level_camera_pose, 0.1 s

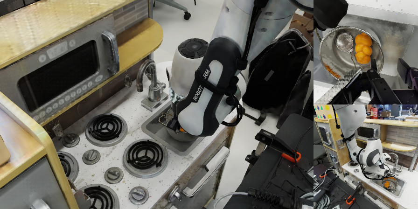R 71 706 621, -3 98 21, -52 16 -84, 39. Camera 804, 0 70 71, 100 0 0
R518676405497598521448516416039

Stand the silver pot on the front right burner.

R517676406496597522449517416040
